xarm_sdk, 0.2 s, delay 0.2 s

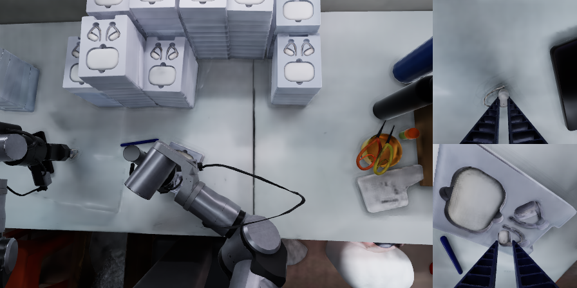R 325 5 50, -2 14 -99, -99 -16 0, 24. L 395 372 17, -1 0 -100, 2 100 0, 13. Camera 328 -237 868, 12 9 -99, 2 -100 -9
right.set_servo_cartesian([324.6, 5.4, 50.2, 179.8, 8.0, -80.8])
right.set_gripper_position(195)
left.set_servo_cartesian([394.7, 372.4, 17.1, 179.8, -0.4, 178.8])
left.set_gripper_position(110)

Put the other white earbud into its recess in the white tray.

right.set_servo_cartesian([323.4, -5.4, 66.5, 179.7, 7.8, -79.1])
right.set_gripper_position(496)
left.set_servo_cartesian([394.5, 370.6, 20.8, 179.8, -0.4, 177.9])
left.set_gripper_position(70)
